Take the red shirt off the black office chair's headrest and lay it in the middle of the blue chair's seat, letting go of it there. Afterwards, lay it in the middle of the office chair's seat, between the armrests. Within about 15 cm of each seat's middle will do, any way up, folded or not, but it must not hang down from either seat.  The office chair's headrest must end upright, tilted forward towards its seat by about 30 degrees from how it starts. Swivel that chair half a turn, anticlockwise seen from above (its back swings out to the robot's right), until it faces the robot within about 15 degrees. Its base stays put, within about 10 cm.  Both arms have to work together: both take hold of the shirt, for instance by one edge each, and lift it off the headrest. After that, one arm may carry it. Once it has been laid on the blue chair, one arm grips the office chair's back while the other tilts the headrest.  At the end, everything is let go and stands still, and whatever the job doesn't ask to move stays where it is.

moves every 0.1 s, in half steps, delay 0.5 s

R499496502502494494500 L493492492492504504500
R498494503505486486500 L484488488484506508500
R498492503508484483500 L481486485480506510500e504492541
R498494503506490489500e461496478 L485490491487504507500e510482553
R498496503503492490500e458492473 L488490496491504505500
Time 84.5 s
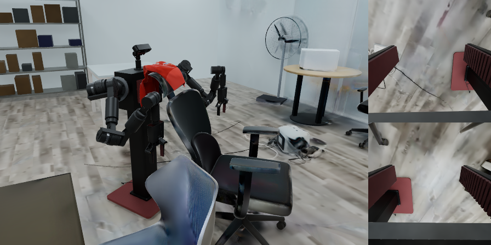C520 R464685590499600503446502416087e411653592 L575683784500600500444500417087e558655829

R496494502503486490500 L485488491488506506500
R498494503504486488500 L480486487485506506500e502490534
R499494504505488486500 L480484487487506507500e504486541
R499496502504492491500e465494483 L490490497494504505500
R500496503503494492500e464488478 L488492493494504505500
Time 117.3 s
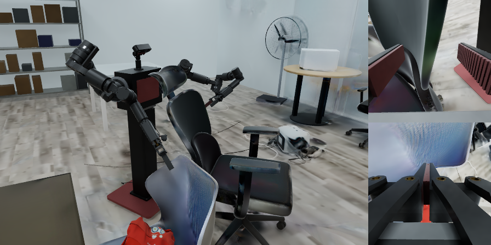C520 R491648512553572454495449414000e373549577 L541646721428543445455532583074e575621844

R499356600516470479500e479544489
R485368589513472480500e482540491
R476384575511474483500e488534493
R475406559507476485500e492526494
R478432541504482488500e495520496
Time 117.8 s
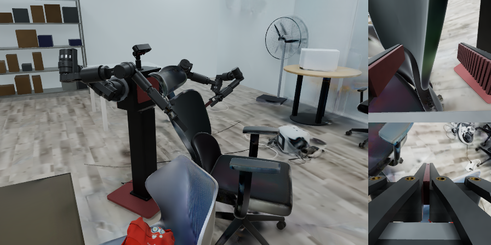C520 R504614541569570483508468405000e364562572 L541646721428543445455532583074e575621844

R485462523502492494500e497512498
R494486508e498504499
R499496502
hold
hold
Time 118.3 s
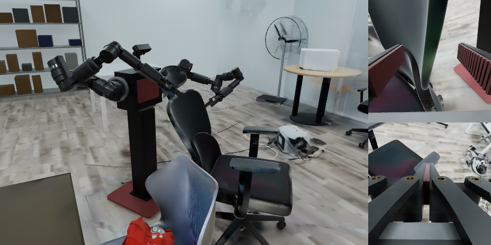C520 R500584561580559507527474407000e360570570 L541646721428543445455532583074e575621844

hold
R499484537503494500500e504492501
R491444634508476503500e521466506
R464406754510454513500e545434514
R414396842507438523500e565410524
R433444718501458516500e542442517
R391468714493454522500e546438525
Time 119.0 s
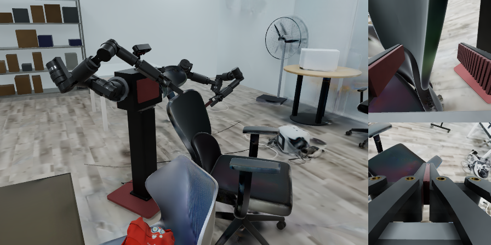C520 R498581564581558510529475408000e361570571 L541646721428543445455532583074e575621844

R315484764487438540500e562418540
R366488682486454525500e546440532
R365506626483462522500e540452530
R336516616478458529500e543450536
R368514583479464521500e536458532
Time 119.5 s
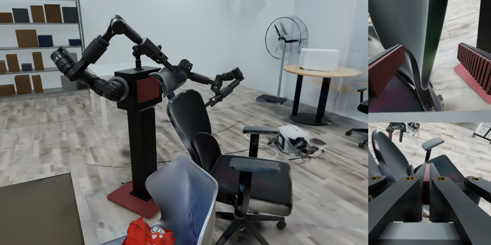C520 R483563622562567540563487424000e370556575 L541646721428543445455532583074e575621844

R447506530491486508500e515482514
R490502507
hold
hold
hold
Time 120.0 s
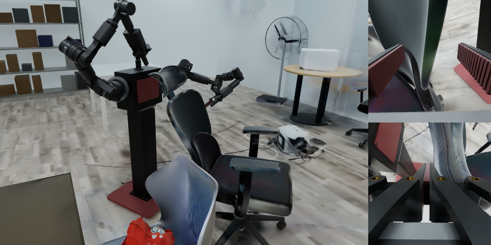C520 R443563664524585547590499457000e381542582 L541646721428543445455532583074e575621844

R504512501 L492504494
R508522503 L486510489
R509528504 L483512487497500500500
R509528504 L480512487
R510528503 L480512487
R510528503 L483510487
R508520503 L487508490
